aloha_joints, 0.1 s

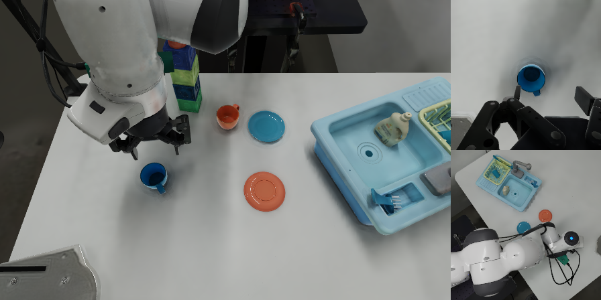R joints -28 44 3 -106 -12 153 -23, 586 -278 114, 3 -8 -100, -15 98 -8, 79. Camera 813 -144 558, -46 1 -89, 3 100 0
[-0.486, 0.775, 0.045, -1.842, -0.204, 2.665, -0.409, 0.89]

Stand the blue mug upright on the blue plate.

[-0.530, 0.854, 0.080, -1.727, -0.179, 2.584, -0.471, 0.90]
